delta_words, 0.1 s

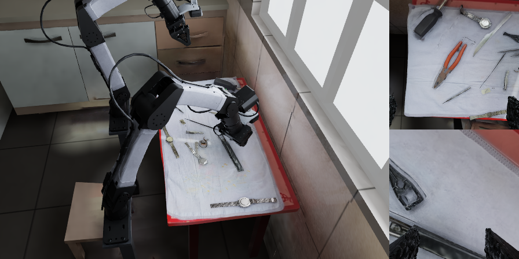R 161 832 803, 28 93 25, 69 -1 -73, 56. L -29 571 1069, 47 88 7, 17 -1 -99, 94. Camera 884, 0 70 72, 100 -1 0

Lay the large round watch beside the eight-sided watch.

R right 16 up 10 away 55 tipaway 5 ccw 9 tipright 7 open 1 L right 0
